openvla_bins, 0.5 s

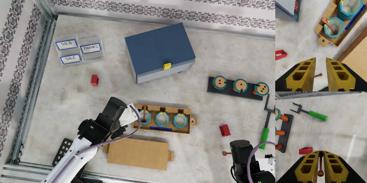R 396 237 821, 40 -10 91, 10 99 6, 9. L -67 107 845, 24 -4 97, 48 87 -8, 21. Camera 946, 0 -24 -97

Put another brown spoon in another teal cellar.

95 104 124 133 136 77 0 109 135 129 123 123 172 60
